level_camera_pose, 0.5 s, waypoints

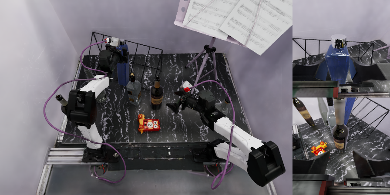R 123 762 441, -80 20 57, 58 1 82, 85. L -156 694 730, 32 5 95, 95 -2 -32, 60. Camera 944, -2 86 51, 100 2 0
R531690360420520557558501582085 L461674432532505595595498468060

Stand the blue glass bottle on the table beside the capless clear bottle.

R531691360420519557558502582086 L454661414533488594594500467019
